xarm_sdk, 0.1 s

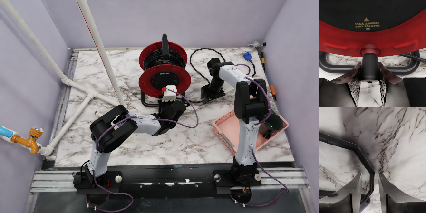R 399 -211 13, -1 -1 -100, -96 -29 1, 27. L 362 1 70, 95 4 -31, 4 -100 -1, 26. Camera -156 44 958, 48 -1 -88, -2 -100 1
right.set_servo_cartesian([399.1, -211.4, 12.8, 179.2, -0.3, -72.9])
right.set_gripper_position(266)
left.set_servo_cartesian([361.9, 1.1, 69.8, -177.4, -72.1, -0.3])
left.set_gripper_position(256)

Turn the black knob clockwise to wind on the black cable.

right.set_gripper_position(271)
left.set_servo_cartesian([358.4, 53.5, 81.5, -176.1, -71.4, -1.6])
left.set_gripper_position(0)
